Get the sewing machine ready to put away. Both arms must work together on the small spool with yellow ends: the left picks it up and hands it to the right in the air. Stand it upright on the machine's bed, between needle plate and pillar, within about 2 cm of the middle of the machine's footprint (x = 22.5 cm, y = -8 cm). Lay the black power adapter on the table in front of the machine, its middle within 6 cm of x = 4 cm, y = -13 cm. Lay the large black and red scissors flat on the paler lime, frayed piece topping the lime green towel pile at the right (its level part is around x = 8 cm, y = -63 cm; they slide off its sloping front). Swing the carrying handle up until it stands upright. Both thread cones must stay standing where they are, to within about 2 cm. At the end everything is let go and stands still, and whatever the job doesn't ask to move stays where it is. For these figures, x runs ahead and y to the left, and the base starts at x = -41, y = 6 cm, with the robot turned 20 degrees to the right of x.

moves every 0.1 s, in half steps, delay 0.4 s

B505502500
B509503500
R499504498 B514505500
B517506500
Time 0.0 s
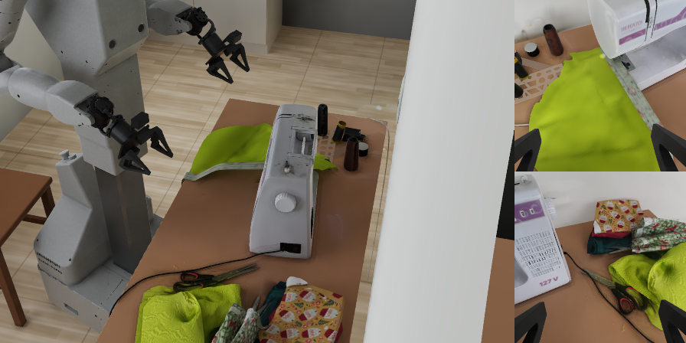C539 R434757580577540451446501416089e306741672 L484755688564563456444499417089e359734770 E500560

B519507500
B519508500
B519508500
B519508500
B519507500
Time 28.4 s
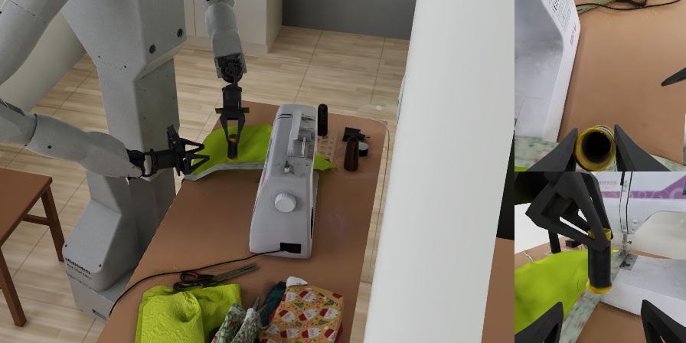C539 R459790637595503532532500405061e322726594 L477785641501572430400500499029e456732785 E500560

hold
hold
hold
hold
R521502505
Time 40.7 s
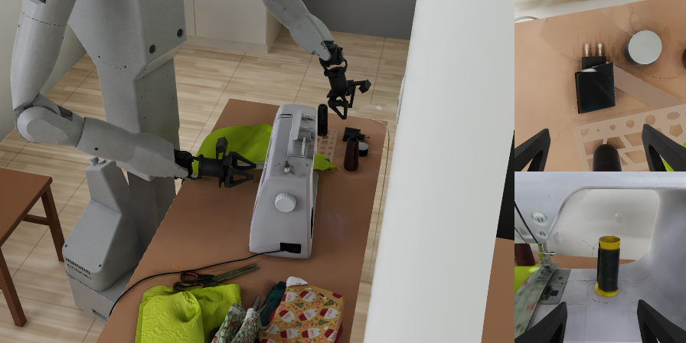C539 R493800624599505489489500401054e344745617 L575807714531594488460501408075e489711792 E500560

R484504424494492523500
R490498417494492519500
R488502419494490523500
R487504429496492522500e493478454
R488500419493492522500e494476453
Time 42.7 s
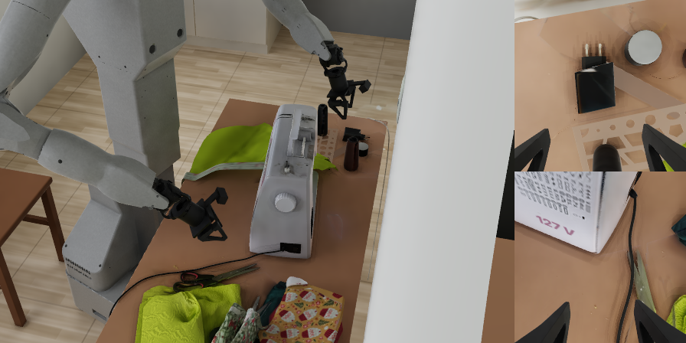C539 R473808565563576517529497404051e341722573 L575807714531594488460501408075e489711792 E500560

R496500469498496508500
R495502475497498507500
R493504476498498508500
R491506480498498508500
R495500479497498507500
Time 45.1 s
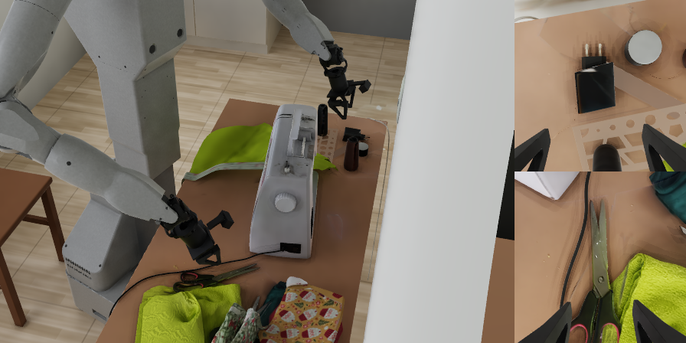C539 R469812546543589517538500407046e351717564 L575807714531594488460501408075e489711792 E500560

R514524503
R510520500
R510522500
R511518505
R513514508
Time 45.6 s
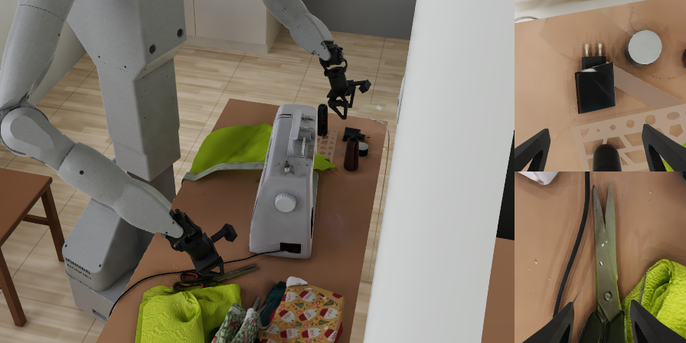C539 R471825549542589519538501408044e358723568 L575807714531594488460501408075e489711791 E500560

R510512508
R511512505
R509514503
R508510504
R508504504
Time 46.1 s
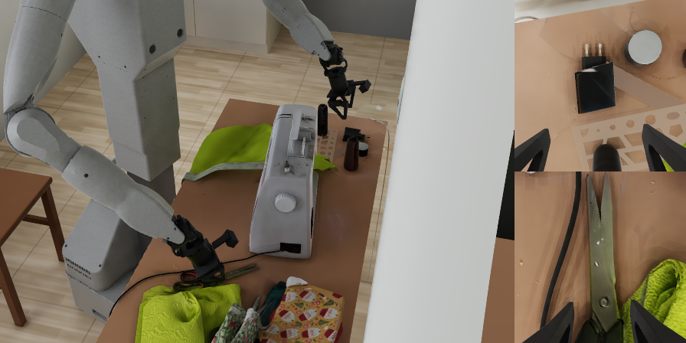C539 R472830548542589518538501408044e361725570 L575807714531594488460501408075e489711791 E500560

R507500503
R506500501
R507500503
R507498503
R505498504
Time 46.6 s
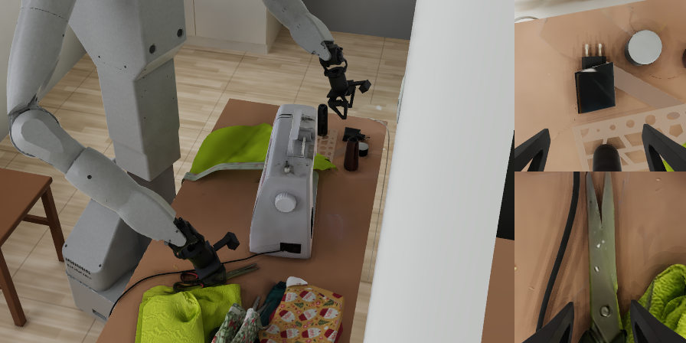C539 R472832549542589518538501407044e362726571 L575807714531594488460501408075e489711791 E500560

hold
hold
R500502500
hold
R501502502500500500466
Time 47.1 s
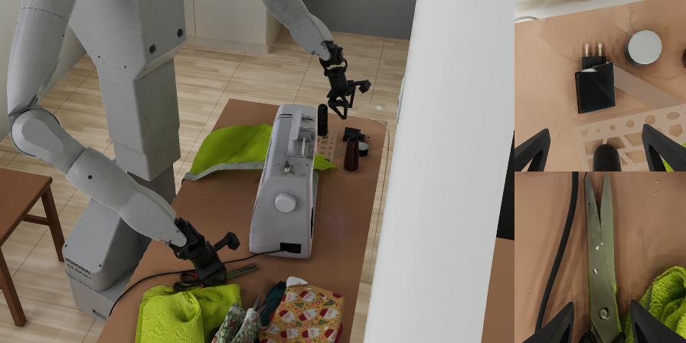C539 R473832549543588518538500408044e362726571 L575807714531594488460501408075e489711791 E500560

R500502500500500500466
R500502500500500500479
R497502499500500500488
R498500501500500500488
R498500501500500500488
R499494498500504500490
R499488498500506500490
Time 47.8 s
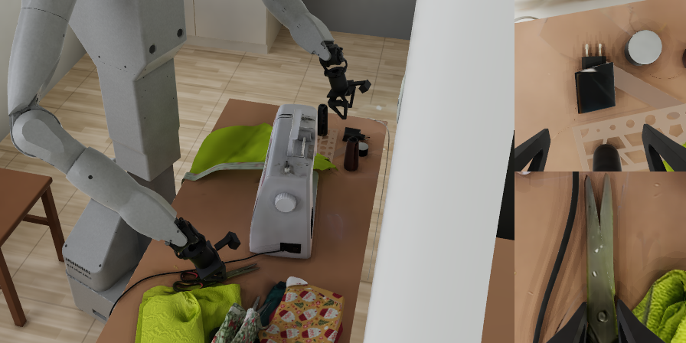C539 R473832549543588518538500408023e362726571 L575807714531594488460501408075e489711791 E500560

R501474497500514500490
R499464496502520499490
R497446488500528500490
R493436483500534500490
R493426486502536499490
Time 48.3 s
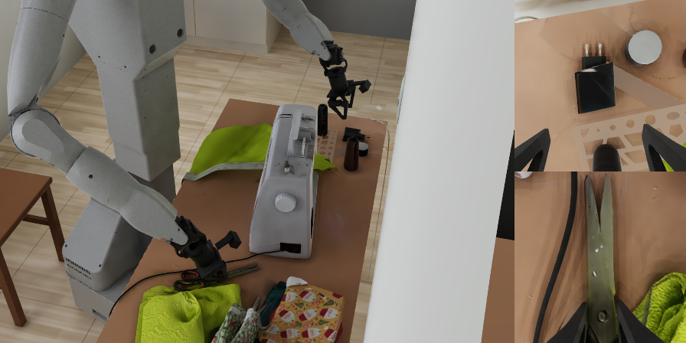C539 R474830550544589516535500406023e361726571 L575807714531594488460501408075e489711791 E500560

R489424491502538499490
R485432489501538502490
R483440485503538501490
R481456472502538499490
R481466462502538499490
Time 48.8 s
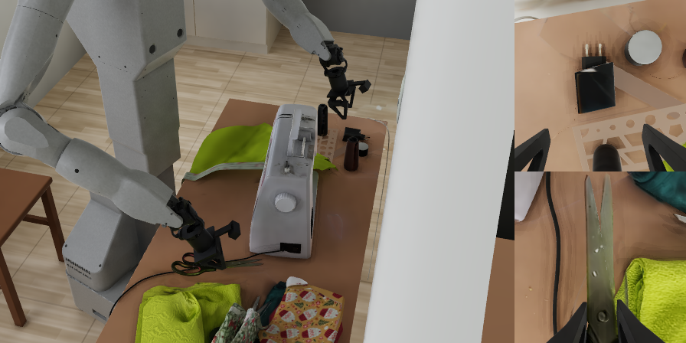C539 R473815547547588502506499400023e352726574 L575807714531594488460501408075e489711791 E500560

R478482457503538501490
R477490445503538501490
R476494436502538499490e504512517
R474498433503540498490e507508510
R472494427502540499490
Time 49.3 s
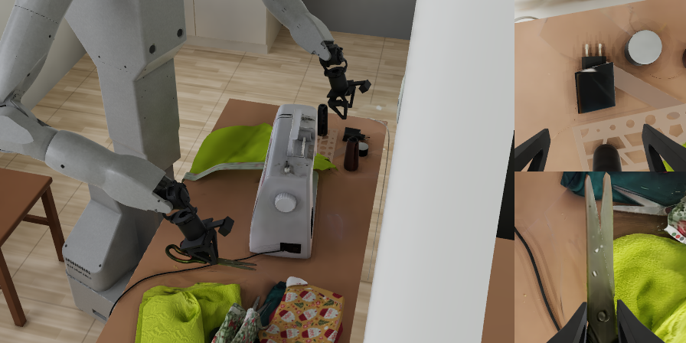C539 R468805537544588486472499404023e346730580 L575807714531594488460501408075e489711791 E500560

R474486416499540498490
R479492427502540499490
R482498442503538498490e526510506
R481496438502538496490e527504496
R479488423501538497490
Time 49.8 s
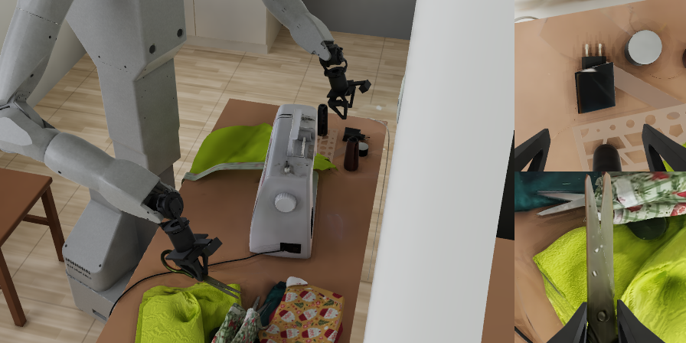C539 R460804518536588470440497420023e348734586 L575807714531594488460501408075e489711791 E500560

R473482412497540499490
R481484419499540496490e542502491
R486498434501538494490e541498486
R482504428501538497490
R488500450500524500490
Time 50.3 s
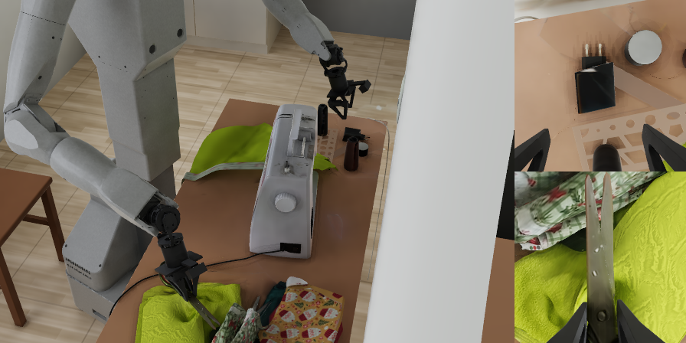C539 R453804501523589460417497444023e356737588 L575807714531594488460501408075e489711791 E500560

R501516473501512497490
R504530485499506496490e511492485
R495540486499508498490e511492485
R496526491
R495514486
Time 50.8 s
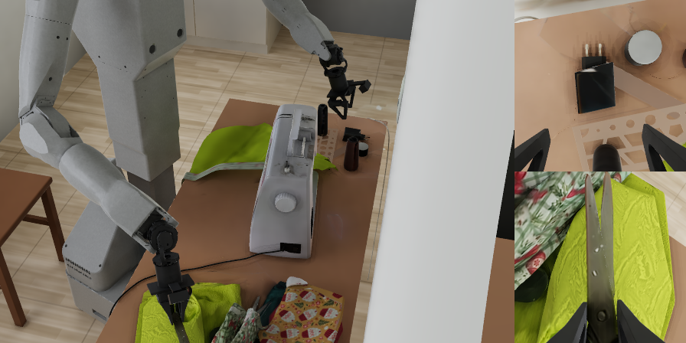C539 R450806490515588456406499466023e365738587 L575807714531594488460501408075e489711791 E500560

R507508488
R505512494
R502512496
R501512494
R502506496
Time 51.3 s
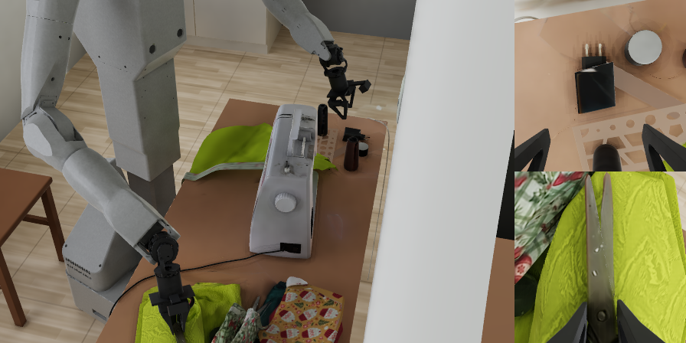C539 R450815489514589456405500469023e367737586 L575807714531594488460501408075e489711791 E500560

R505504497e498492487
R505506497e500492486
R502506496
R496498491
R495498493
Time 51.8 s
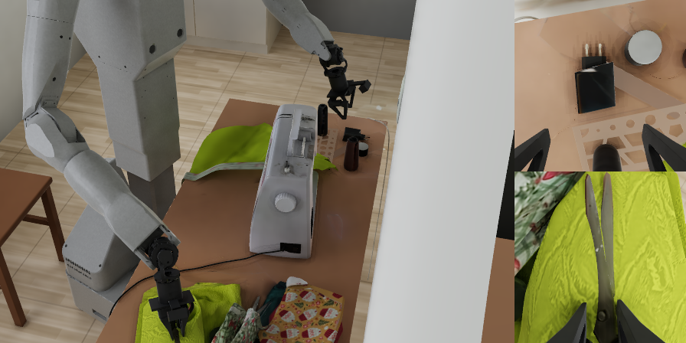C539 R449818488514588455405499469023e368737585 L575807714531594488460501408075e489711791 E500560

R499496496
R498496497
R499496496
R498498497
R498498497
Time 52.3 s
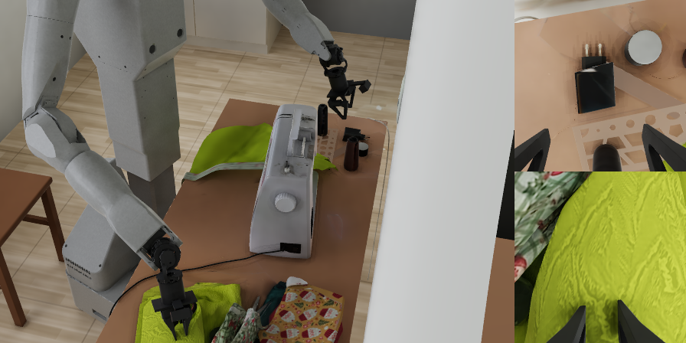C539 R450819488515588455405500469023e369736584 L575807714531594488460501408075e489711791 E500560

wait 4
R500500500500502500528 L504524499
R500500500500502500528 L507548500499496498500
R502500499502500499520 L508566497497494499500
L506574491498494501500
L509566492
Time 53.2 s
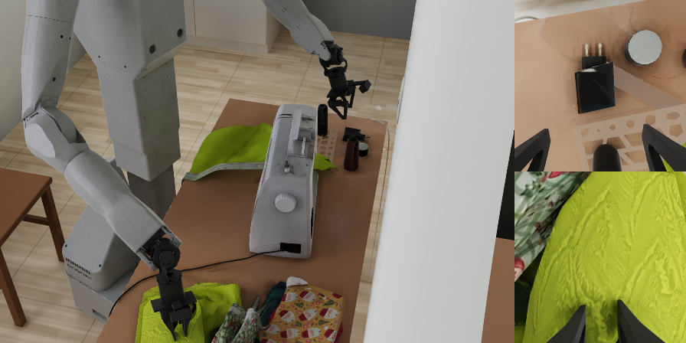C539 R450819488514588455405500469029e368736584 L576808714531594487460501408075e489713790 E500560

R498474508 L514556488497496499500
R495450518 L517554489
R495428521 L518540495
R483432521498498501500 L514524495
R483436524e446496506 L509516492
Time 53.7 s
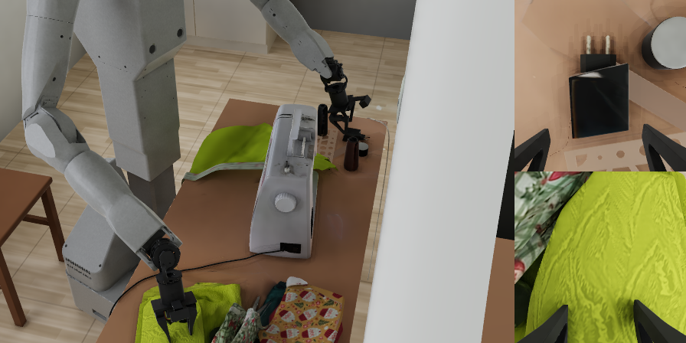C539 R450818488514588456405500469049e367736584 L577825713531594488464500407075e488720782 E500560

R481440532493490497500e430490504 L508508494
R479438534489484495500 L504502499
R470446535488484496500
R469454536488484496500
R474458532488484496500
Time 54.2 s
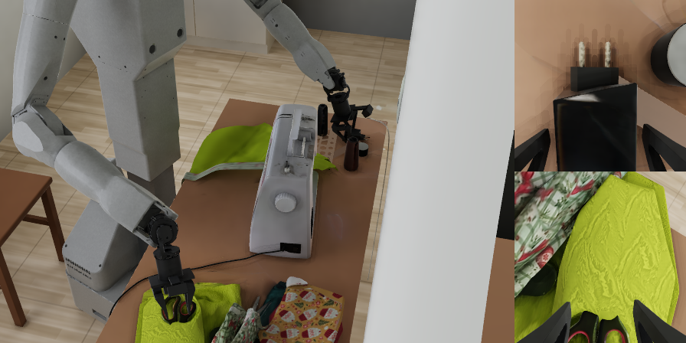C539 R450800495517587454406501467049e356736587 L580831713532594488464500407075e489723776 E500560

R478464527489484495500
R480470521491488497500e442472493
R484478509493494497500 Le509492503
R487482506494494499500 Le509492503
R491486511494494499500 L504498502
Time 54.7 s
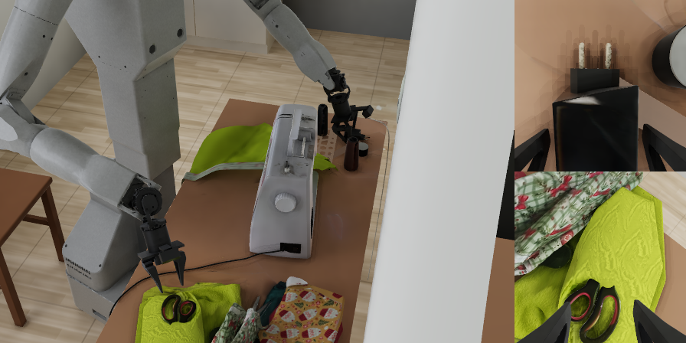C539 R446790503527582450411502455049e341733588 L580831712532594488464500407075e489723775 E500560

R495484511496494498500 L504498502
R490488510497496499500
R491484504496496498500 L496502501
R491484501494496499500
R493486505494496499500
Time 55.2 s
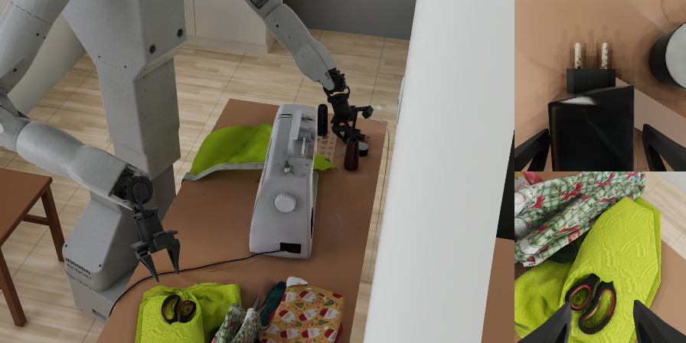C539 R444784508533579448415501448049e331728587 L580831712532594487464499407075e490723776 E500560

R494490502
R494494499
R497496495
R498494494
R498494494
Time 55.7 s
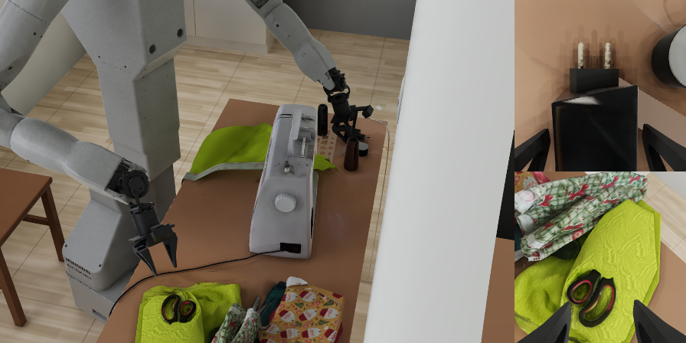C539 R442782510535577447416500446049e328726588 L580831712532594488464500407075e490722776 E500560

R498494494
R499496496
hold
hold
hold
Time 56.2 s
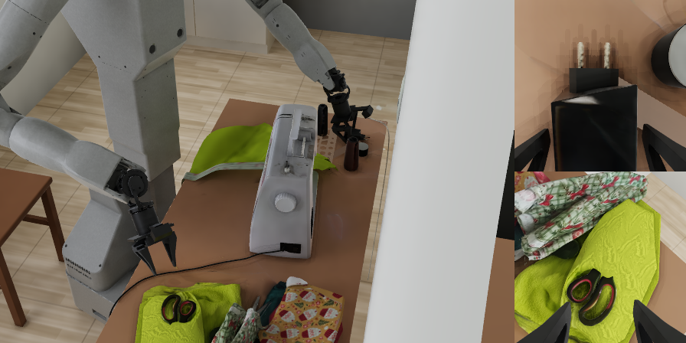C539 R442782509535577446416500446049e327726588 L580831712532594488464500407075e490722776 E500560

L500500500500498500464
L500500500500498500464
L500502500500500500477
L500502500500500500488
L500500500500500500488
L500500500500500500488
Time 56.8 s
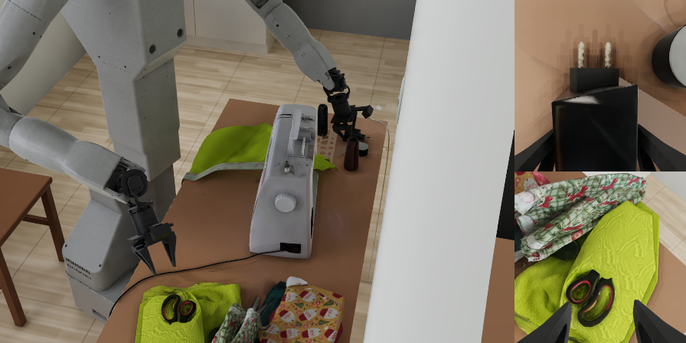C539 R442782509535577446416500446049e327726588 L580831712532594488465500406051e490722776 E500560

L501472502
L500444500
L503406501
L505388511
L498378508
L487384506502506499490
L453402496500518500490
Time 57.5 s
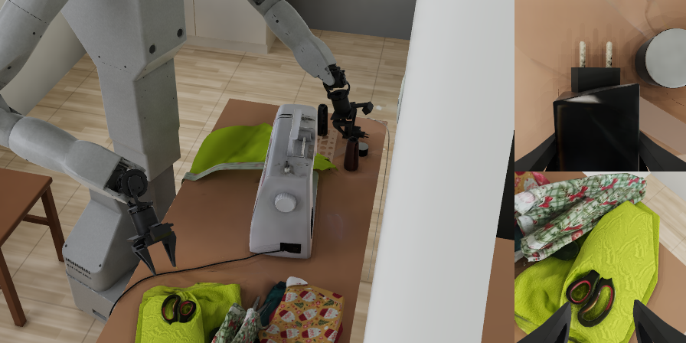C539 R442782509535577446416500446049e327726588 L580822710532594487465499406051e490718781 E500560

L428416491500526500490
L417452492500528500490
L417484492500528500490
L422498493501528497490e502450535
L449502496500516500490e507464522
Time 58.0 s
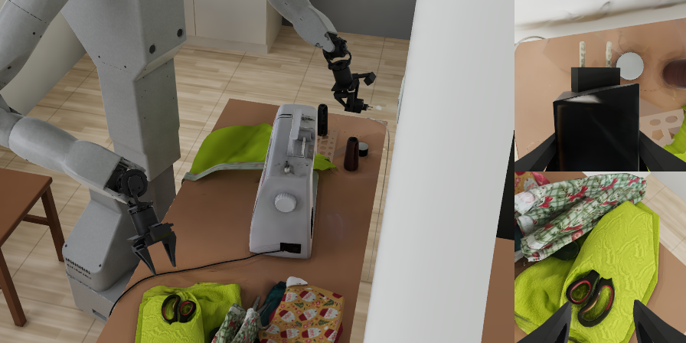C539 R442782509535577446416500446049e327726588 L575794709533593483457499410051e492706794 E500560

L456496496499516498490
L456492492498520494490
L431494484498528497490
L447504493500516500490
L448506495500516500490
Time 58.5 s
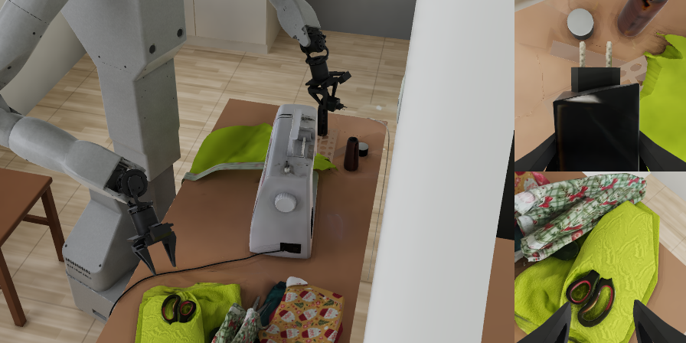C539 R442782509535577446416500446049e327726588 L558793707529593477441498420051e491695803 E500560

L442500486499522498490
L427498482497526499490
L456498492497514499490
L452502494499516498490
L440502490499522498490
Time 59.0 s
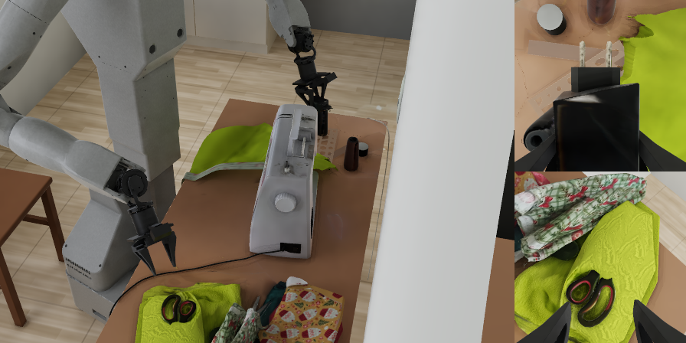C539 R442782509535577446416500446049e327726588 L544792703526592470426499433051e491691806 E500560

L425498483497526499490
L450500491498516501490
L453502488499516498490
L444500482498522497490
L428500476498526497490
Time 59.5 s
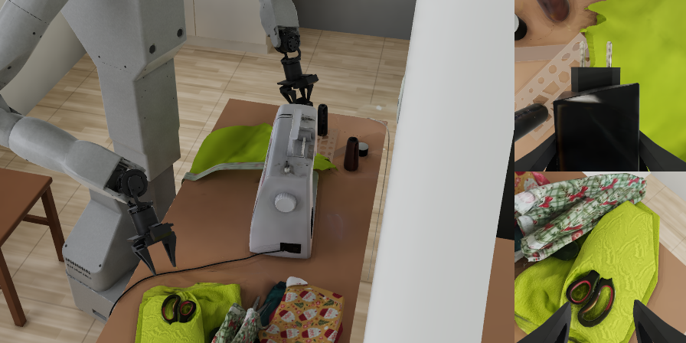C539 R442782509535577446416500446049e327726588 L530792699521591464415498447051e490688808 E500560

L450500483498516501490
L458500481500516500490
L449500472499520498490
L434502460497526499490
L450500469497516502490e487526495
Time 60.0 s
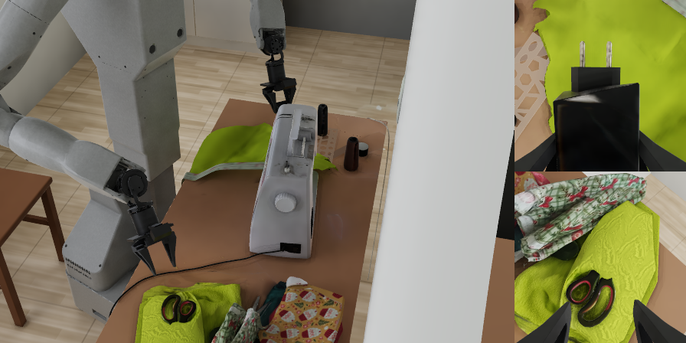C539 R442782509535577446416500446049e327726588 L515793696515590460407499462051e489688809 E500560

L462500466499514498490e488532489
L457504459499520496490
L436510452500524500490
L456500457497516502490
L470498453497514499490
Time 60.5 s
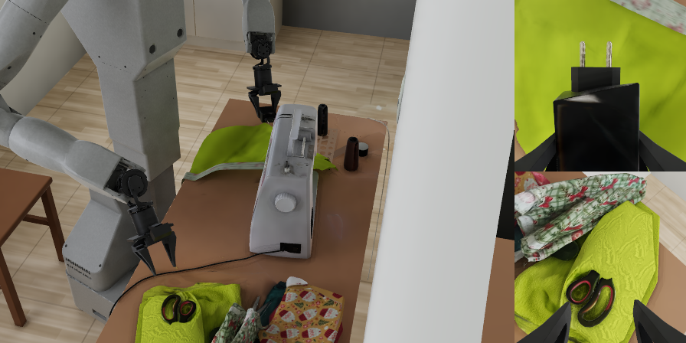C539 R442782509535577446416500446049e327726588 L506793689511590457403501477051e487693807 E500560

L471502447501518497490
L459506433502522499490
L466502446498514501490
L480502446499512498490
L483508444503514498490
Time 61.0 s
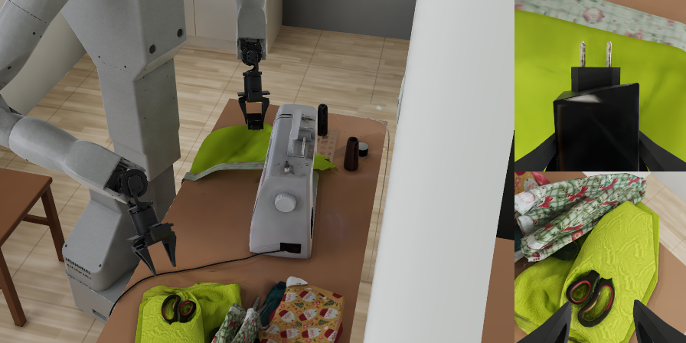C539 R442781509535577446416500446049e327726588 L494796681504591458400502494051e486701802 E500560

L479510427503516498490
L481500438497512499490
L485502440499510498490e523526448
L488510440503512498490e529528439
L491512424503516498490
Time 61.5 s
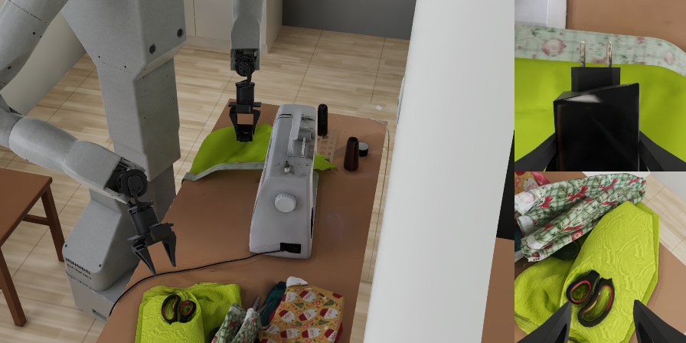C539 R442781509535577446416500446049e327726588 L485799667497592460400501509051e488711792 E500560

L495498429499510498490
L495498433499508498490
L490510439503512498490
L480518431504516499490
L489500437499510498490
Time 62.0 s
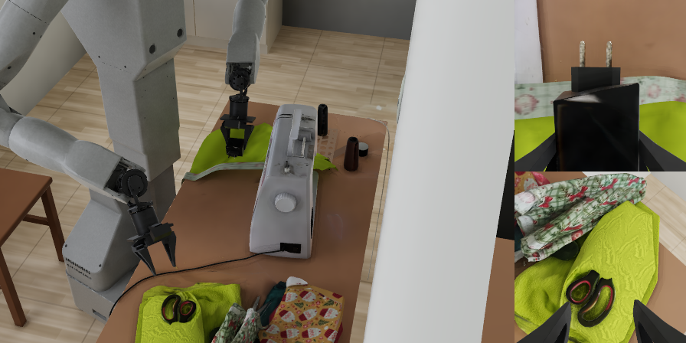C539 R442781509535577446416500446049e327726588 L480801652492592461402500519051e492720778 E500560

L495500436499508498490e527510433
L491514438503510498490e530508424
L491522426505514497490
L492504432499510498490
L494514441497506499490
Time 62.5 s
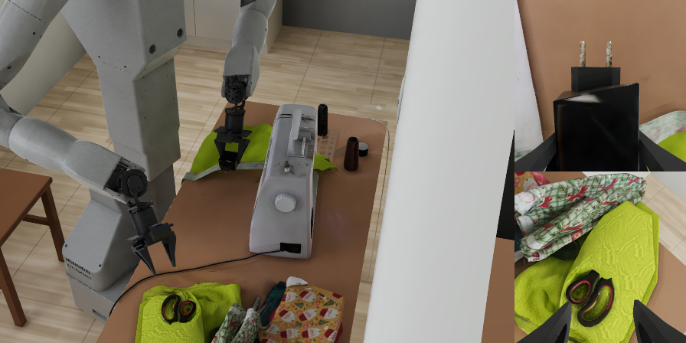C539 R442781509535577446416500446049e327726588 L476804640490593464404500529051e495726763 E500560

L492542457502506499490
L492554464503506498490e505510441
L486552466e501510448
L495546467
L507546475
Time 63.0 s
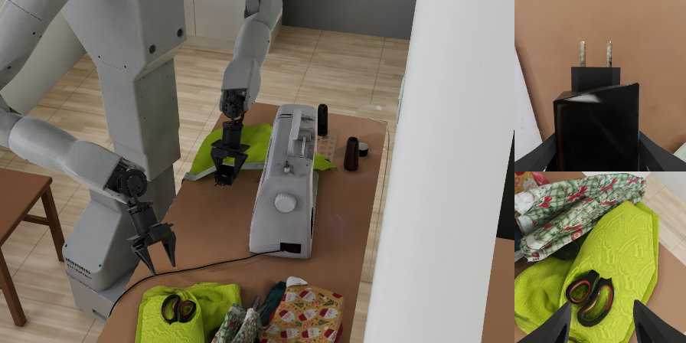C539 R442781509535577446416500446049e327726588 L475811628489594468407501536051e498728748 E500560

L501534487
L495530493
L495528493
L495524493e502500482
L493520497e504498485
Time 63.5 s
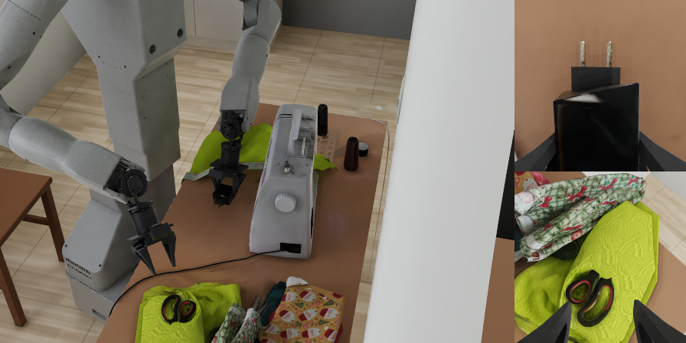C539 R442781509535577446416500446049e327726588 L473823622488594469407500537051e497731739 E500560

L494516499
L508506490
L506506491
L504510495
L501514497
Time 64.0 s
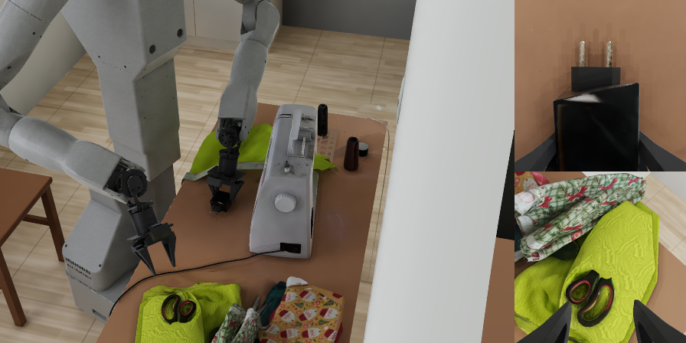C539 R442781509535577446416500446049e327726588 L471829623486594469408499538051e496732736 E500560

L499510498
L498504497e508496490
Le509494492
hold
hold
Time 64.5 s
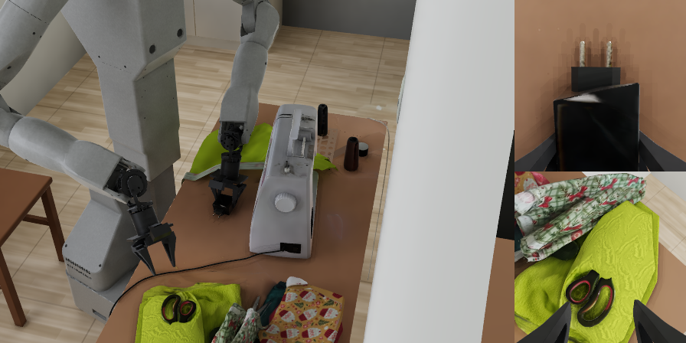C539 R442781509535577446416500446049e327726588 L473831622487594469407500538051e496732735 E500560

hold
hold
L500500500500500500525
L498500501500500500525
L498500501500500500519
hold
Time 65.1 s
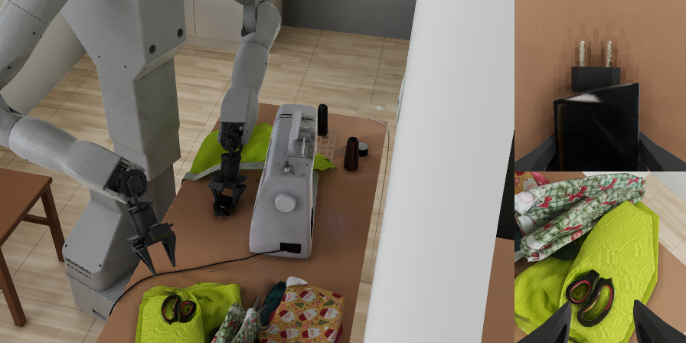C539 R442781509535577446416500446049e327726588 L472831621488594468407501538051e497731734 E500560

hold
hold
hold
L505472507
L507444514
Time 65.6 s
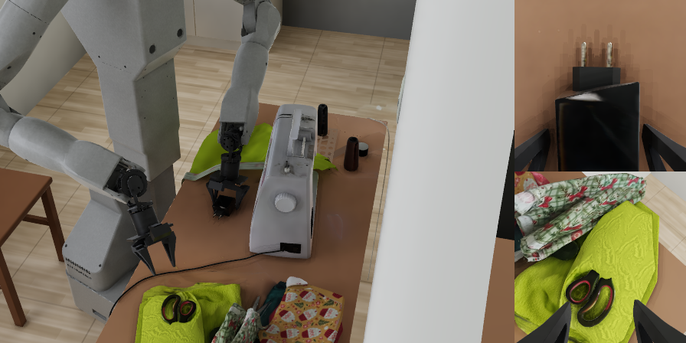C539 R442781509535577446416500446049e327726588 L472831621488594468407501538074e498730736 E500560

L512412528498500501500
L529396538496500501500
L528394556482498505500
L521404570472498509500
L514412587466498514500e519430645
L503422600467500515500e509426647
L501438579474500511500e503440614
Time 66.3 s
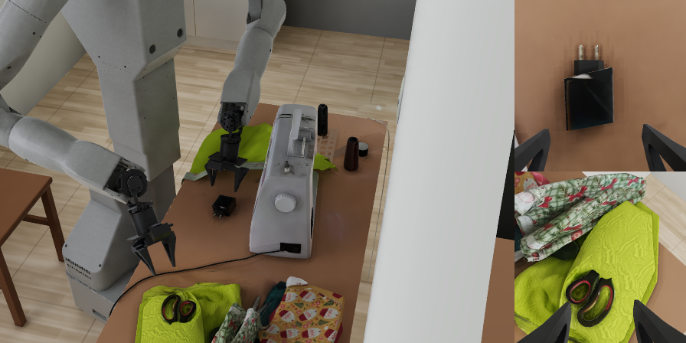C539 R442781509535577446416500446049e327726588 L473811626485592463408500539074e502724747 E500560

L504442573475498510500e498442603
L507448563478498510500
L507474542489498505500
L505496521
hold
